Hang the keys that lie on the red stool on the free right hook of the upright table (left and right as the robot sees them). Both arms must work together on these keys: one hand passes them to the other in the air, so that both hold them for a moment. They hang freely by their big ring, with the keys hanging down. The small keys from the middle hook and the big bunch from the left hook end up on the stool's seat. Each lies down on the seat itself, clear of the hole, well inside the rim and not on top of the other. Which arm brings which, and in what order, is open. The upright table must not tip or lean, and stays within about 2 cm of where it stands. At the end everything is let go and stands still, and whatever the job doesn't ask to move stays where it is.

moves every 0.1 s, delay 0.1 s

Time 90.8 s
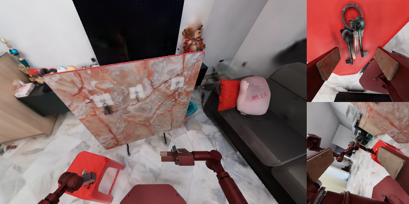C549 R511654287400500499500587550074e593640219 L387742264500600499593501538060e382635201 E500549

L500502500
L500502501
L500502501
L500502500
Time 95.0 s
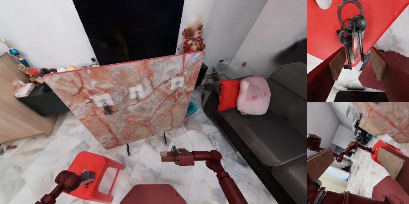C549 R511654287400500499500587550074e593640219 L388733265501600499593500537039e381634198 E500549

L511462502500500503490
L521462505499501505490
L529463505498501506490
L534463507499500506490
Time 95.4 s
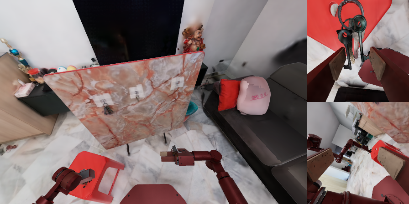C549 R511654287400500499500587550074e593640219 L394717265495600497593506537039e383634197 E500549

L536464507499500507490
L538466509499500507490
L538466511499500507490
L537464509499500507490
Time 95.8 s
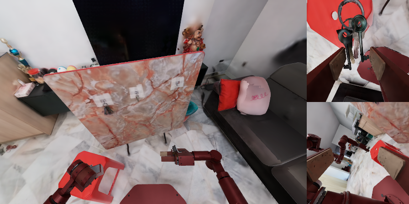C549 R511654287400500499500587550074e593640219 L410701269484599495591517537039e395638205 E500549

L536463507499501507490
L522479505500501504490
L506495503
hold
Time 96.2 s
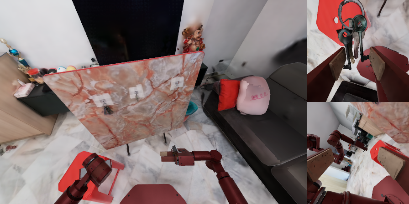C549 R511654287400500499500587550074e593640219 L422690272477597495590523536039e406639214 E500549

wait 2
L499501501e499500500
L500502505502500499490e496500499
L502505510506501498490e493500496
L503507514508502497490e489500494
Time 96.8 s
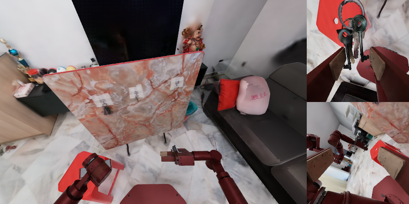C549 R511654287400500499500587550074e593640219 L421691273477597497590522537039e405639214 E500549

L505508517509502495490e487499494
L507508521511503494490e484499493
L509507522513504494490e481498491
L511506522514504493490e479497490
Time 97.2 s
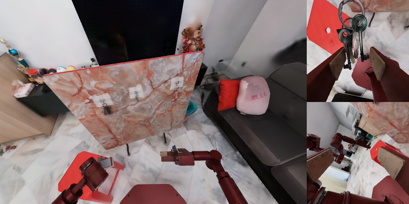C549 R511654287400500499500587550074e593640219 L424694281485598513593509536039e399638211 E500549

L514504522514505491490e477496489
L518501520514506489490e476495489
L521498517514506488490e475494489
L523496513513507488490e475493489
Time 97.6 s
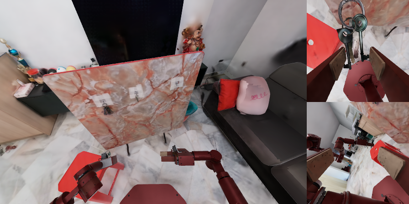C549 R511654287400500499500587550074e593640219 L431695291501594535595488529038e389637206 E500549

L526493509513508487490e475492489
L528490504512508486490e475491488
L529487498510508485490e476490489
L529484493509509485490e475489490
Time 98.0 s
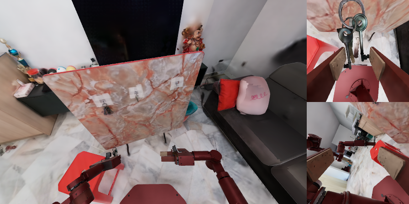C549 R511654287400500499500587550074e593640219 L443691294525583551592464513038e379633201 E500549

L528483489508509485490e477489491
L527482485506508485490e479489491
L524482483505508486490e481489492
L521482482504507487490e483489493
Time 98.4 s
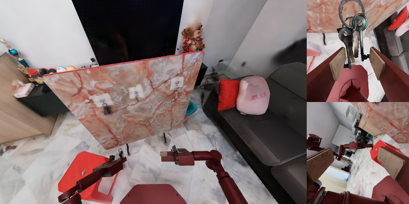C549 R511654287400500499500587550074e593640219 L456683289549568555582443497038e369629197 E500549

L518483481503506489490e485490494
L514484483503506490490e487491495
L511487486502505492490e490493496
L508491489500503494490e493495498
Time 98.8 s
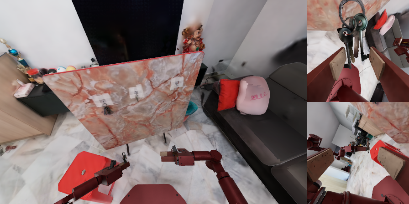C549 R511654287400500499500587550074e593640219 L463676282564556553571431487038e363625195 E500549

L504494494500501496490e496497499
L501498498e498499499
hold
hold
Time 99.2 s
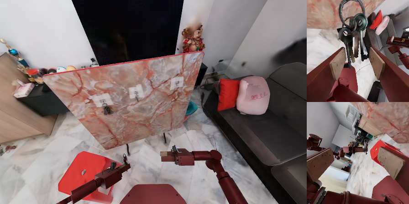C549 R511654287400500499500587550074e593640219 L465674280568552551567427485038e362624195 E500549

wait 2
L503499501501501500490e500501503
L511496503502503497490e501503509
L521493505503505493490e503505515
L529490507504506490490e504507521
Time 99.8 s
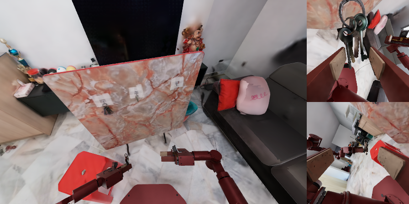C549 R511654287400500499500587550074e593640219 L468673280571549550564426482038e362624197 E500549

L533487507505508488490e505508528
L536485505506511487490e506507532
L537483503507513487490e508507537
L535482501507515487490e509505539
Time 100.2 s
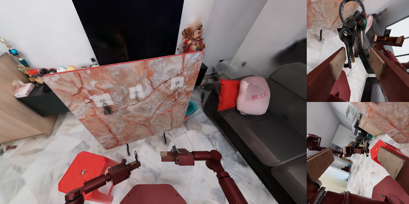C549 R511654287400500499500587550074e593640219 L483668282585532542546417469038e364627209 E500549

L529484499504515487490e508503540
L523485497504515488490e508500540
L518485496504516489490e508498539
L512487496503515491490e508497535
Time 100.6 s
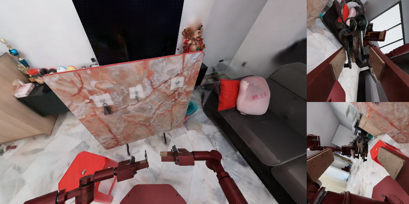C549 R511654287400500499500587550074e593640218 L494661280597512522521413455038e367628226 E500549

L507490496502513493490e506495530
L503493497501511495490e505495525
L501494498501508497490e504496518
L500496499501504498490e502497510
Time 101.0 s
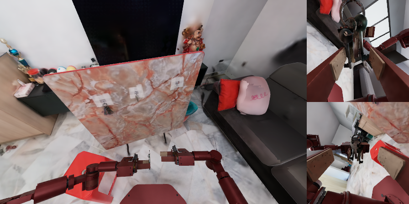C549 R511654287400500499500587550074e593640218 L497657278600502504503413451038e370627238 E500549

Le501499504
hold
hold
hold
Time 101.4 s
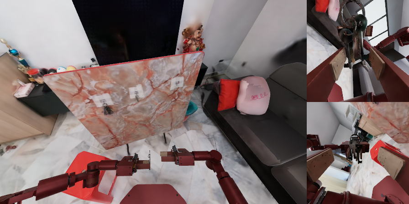C549 R511654287400500499500587550074e592640219 L497657278600500501501413451038e370626240 E500549

hold
R483500500500500501500e490499501
R450501496502499502500e473497504
R442499494503499502500e470496504
R470497496e485497502
R494499499
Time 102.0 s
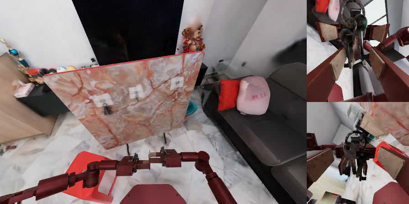C549 R494654285400498499498585552074e584639219 L497657278600500502501413451038e370626240 E500549

hold
hold
hold
R500500500500500500460
R500500500500500500460
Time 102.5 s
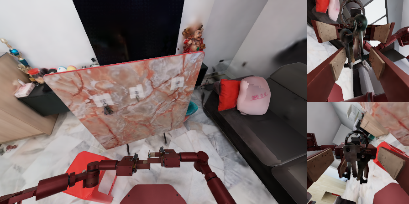C549 R494654285400498499498585552062e584639219 L497657278600500501501413451038e370626240 E500549

R500500500500500500475
R500499500500499500485
R500499500500500500486
R500500500500500500486
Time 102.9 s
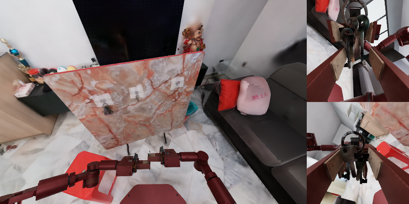C549 R494654285400498498498585553039e584639220 L497656278600500501501413450037e370626240 E500549

hold
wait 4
L500500500500500500532
L500500500500501500532
L500500500500500500511
